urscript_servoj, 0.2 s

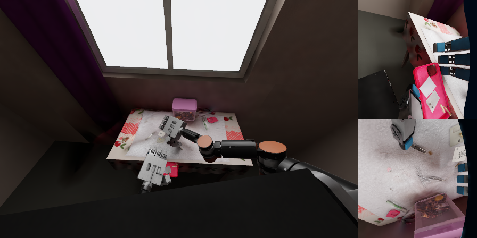R joints 145 -100 -9 51 -24 -30 -114, 559 -52 35, 12 -50 -86, -98 -20 -2, 141, tips -103 -34 149, -165 -201 126, -134 -217 126, -104 -235 124. L joints -84 -97 -22 70 -74 52 -82, 375 80 15, 17 35 -92, 97 13 23, 63, tips -101 51 143, -116 141 143, -85 152 141, -46 146 129. Torso joints 506. Base. Head -8 49. Camera 128 -9 706, 65 -9 -75, -13 -99 0
servoj([2.5304, -1.7503, -0.1534, 0.8928, -0.4265, -0.5162, -1.9855]) # right
rq_move(2) # right
set_thumb([-0.103, -0.034, 0.149]) # right
set_index([-0.165, -0.201, 0.126]) # right
set_middle([-0.134, -0.217, 0.126]) # right
set_ring([-0.104, -0.235, 0.124]) # right
servoj([-1.4740, -1.6930, -0.3753, 1.2146, -1.2885, 0.9123, -1.4393]) # left
rq_move(144) # left
set_thumb([-0.101, 0.051, 0.143]) # left
set_index([-0.116, 0.141, 0.143]) # left
set_middle([-0.085, 0.152, 0.141]) # left
set_ring([-0.046, 0.146, 0.129]) # left
set_torso([0.506])
set_base([0.000, 0.000, 0.0000])
set_head([-0.1439, 0.8491])

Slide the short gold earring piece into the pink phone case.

servoj([2.5264, -1.7274, -0.1481, 0.9236, -0.4269, -0.5225, -1.9925]) # right
rq_move(1) # right
set_index([-0.167, -0.204, 0.123]) # right
set_middle([-0.133, -0.217, 0.126]) # right
rq_move(149) # left
set_thumb([-0.100, 0.051, 0.143]) # left
set_index([-0.116, 0.142, 0.143]) # left
set_middle([-0.085, 0.153, 0.141]) # left
set_ring([-0.046, 0.145, 0.129]) # left
